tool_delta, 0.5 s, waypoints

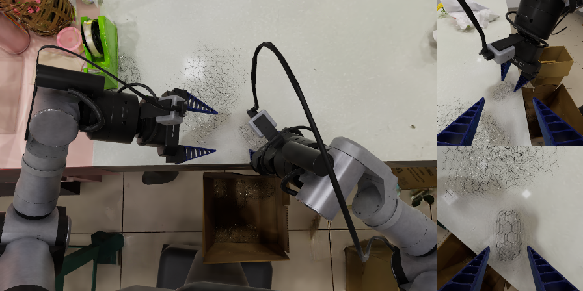R 107 772 134, -32 87 38, 76 0 65, 58. L -7 649 136, 91 42 -4, -4 0 -100, 75. Camera 804, 1 99 16, 100 -1 0

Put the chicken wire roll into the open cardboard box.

R499500511500500500494 L500500500500500500499
